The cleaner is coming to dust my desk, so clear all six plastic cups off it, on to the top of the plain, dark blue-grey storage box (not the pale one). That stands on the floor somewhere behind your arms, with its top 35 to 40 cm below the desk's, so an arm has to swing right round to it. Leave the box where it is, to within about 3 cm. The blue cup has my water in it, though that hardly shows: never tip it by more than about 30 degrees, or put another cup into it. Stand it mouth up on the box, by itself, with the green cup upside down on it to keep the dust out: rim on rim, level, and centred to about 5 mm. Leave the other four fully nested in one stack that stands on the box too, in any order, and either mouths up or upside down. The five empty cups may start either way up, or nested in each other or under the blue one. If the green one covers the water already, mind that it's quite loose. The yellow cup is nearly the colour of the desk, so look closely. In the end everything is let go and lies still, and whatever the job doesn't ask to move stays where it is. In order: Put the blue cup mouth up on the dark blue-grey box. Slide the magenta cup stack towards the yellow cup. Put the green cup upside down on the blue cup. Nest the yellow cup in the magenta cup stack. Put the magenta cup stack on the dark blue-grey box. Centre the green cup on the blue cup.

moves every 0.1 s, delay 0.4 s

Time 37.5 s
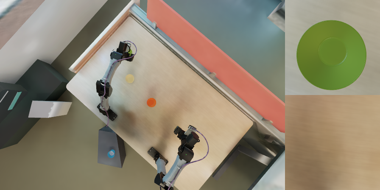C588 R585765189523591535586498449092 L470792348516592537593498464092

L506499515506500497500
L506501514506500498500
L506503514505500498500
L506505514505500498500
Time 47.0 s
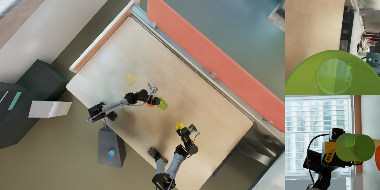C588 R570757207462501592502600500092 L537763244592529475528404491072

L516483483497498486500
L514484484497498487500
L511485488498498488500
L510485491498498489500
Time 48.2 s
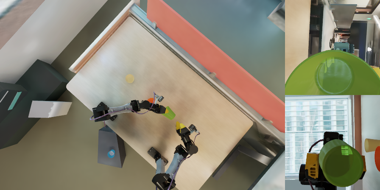C588 R570757207462501592503600500092 L547755228596508472508400500072

L503486499501498492500
L503486499501499492500
L503486498501499492500
L502488498501499493500
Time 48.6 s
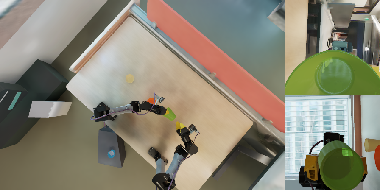C588 R570758207462501592503600500092 L548755227596507472507400501072

L501489498500499494500
L500492500500499495500
L500496501
hold
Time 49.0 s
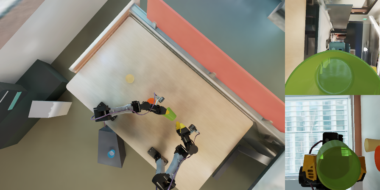C588 R570758207462501592503600500092 L549754227596504473505400501072

L500504500
L499505500
L499504500
L500503500
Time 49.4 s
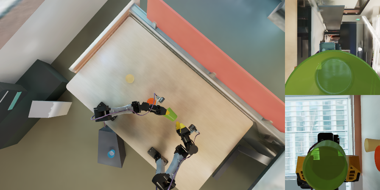C588 R570758207462501592503600500092 L549751226596499474499400501072

hold
hold
hold
R493497508
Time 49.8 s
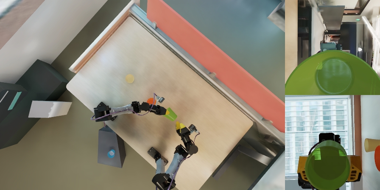C588 R570758207462501592503600500092 L549752227596499474499400501072

R486494515
R482494520
R487493519
R493492517501505499500
R497491515502505499500
R502491510502505499500
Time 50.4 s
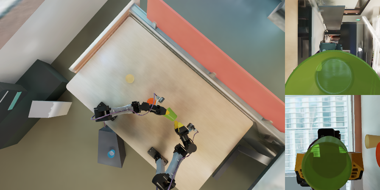C588 R565758209458502591502600499092 L549752227596499474499400501072

R503491509502505499500
R502490509502504499500
R500490510502503499500
R499491510502503499500
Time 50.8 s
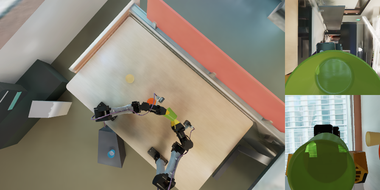C588 R560758213458503590502600498092 L549752227596499474500400501072

R500492510502504499500
R501493509502504500500
R503493507502504500500
R506493505502503500500
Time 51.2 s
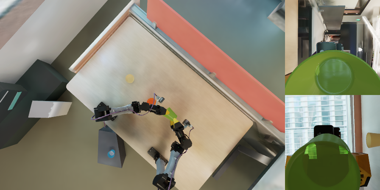C588 R558758215458502591502600498092 L549752227596499474500400501072

R506493504502503500500
R506493504502503500500
R506493504502503499500
R505493504502502499500
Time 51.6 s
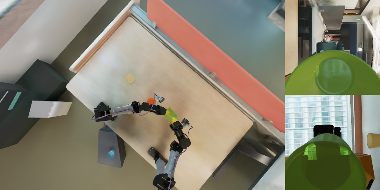C588 R557758216459503591502600498092 L549752227596499474500400501072

R504494503
R502497502
R501498500
hold
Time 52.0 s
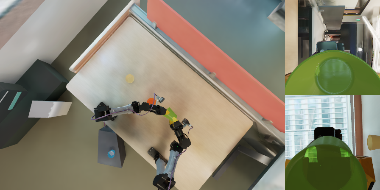C588 R557757217460502592502600498092 L549752227596499474500400501072

hold
hold
hold
hold
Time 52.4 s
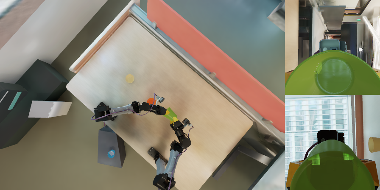C588 R558756218461502592502600499092 L549752227596500474500400501072

hold
R500500500500500500495
R500500500500500500495
R500500500500500500494
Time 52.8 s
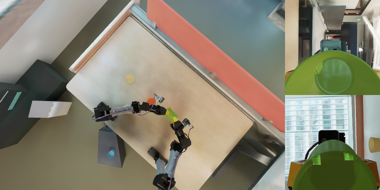C588 R558756218461501592503600500092 L549752227596500474500400501072

R500500500500500500494
R500500500500500500494
R500500500500500500494
R500500500500500500494
R500500500500500500494
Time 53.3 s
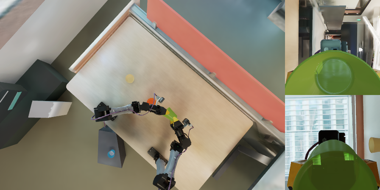C588 R558756218461501592503600500086 L549752227596500474500400501072

R500500500500500500494
R500500500500500500494
R500500500500500500494
R500500500500500500494
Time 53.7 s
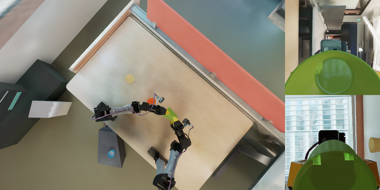C588 R558756218461501592503600500077 L549752227596500474500400501072

R500500500500500500494
R500500500500500500494
R500500500500500500494
R500500500500500500494
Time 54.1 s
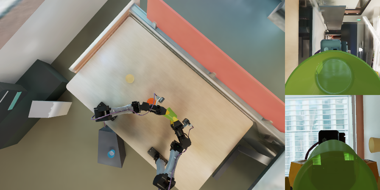C588 R558756218461501592503600500069 L549752227596500474500400501072

R500500500500500500494
R500500500500500500494
R500500500500500500495
R500500500500500500495
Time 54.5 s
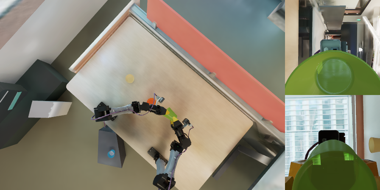C588 R558756218461501592503600500061 L549752227596500474500400501072

R500500500500500500507
hold
hold
hold
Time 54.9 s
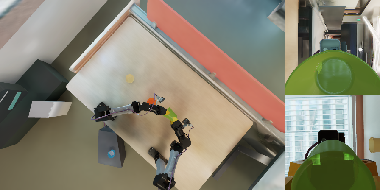C588 R558756218461501592503600500059 L549752227596500474500400501072

L499500500500500500522
L499500500500500500522
L499500500500501500513
hold
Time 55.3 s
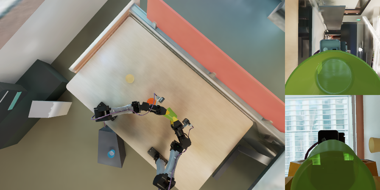C588 R558756218461501592503600500059 L549752227596500474500400501072

hold
hold
L491500508
L482500515
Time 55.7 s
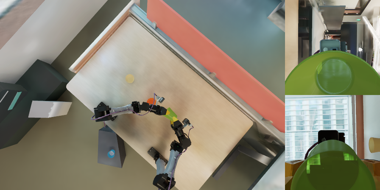C588 R558756218461501592503600500060 L549752227596500474500400501092

R500500497 L471502522501500502500
R500500494500498500500 L462502526502500503500
R500501492 L460498522503502502500
R493501489500494500500 L461502518507503505500
R484502485500490500500 L462512515509504510500
R468503485500486500500 L462522515512504516500
R456504486500484500500 L461528514513503519500
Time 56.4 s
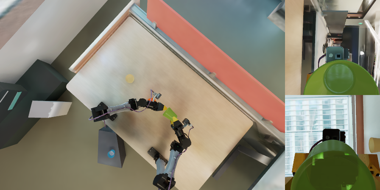C588 R558756218461501592503600500060 L543753235597502477502400501092

R447505485500482500500 L460532514514503521500
R443505484500481500500 L460530514514504521500
R446505482500482500500 L460526515515504521500
R448506481500483500500 L461521515515504519500
